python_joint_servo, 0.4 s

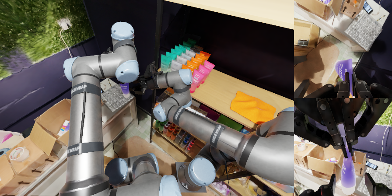R joints -49 -81 -124 -5 121 -18, 403 143 586, 22 88 -42, 97 -24 2, 55. L joints -79 -69 -97 -88 96 -71, 410 188 618, 25 16 -96, 96 -14 23, 8. Camera -92 57 1097, 62 0 -78, 0 -100 0
right.servo_j([-0.857, -1.407, -2.164, -0.091, 2.118, -0.314])
right.gripper.move(0.055)
left.servo_j([-1.373, -1.205, -1.697, -1.535, 1.679, -1.244])
left.gripper.move(0.008)

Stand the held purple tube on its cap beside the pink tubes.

right.servo_j([-0.780, -1.519, -2.138, 0.030, 2.052, -0.278])
right.gripper.move(0.051)
left.servo_j([-1.372, -1.205, -1.697, -1.535, 1.678, -1.243])
left.gripper.move(0.000)
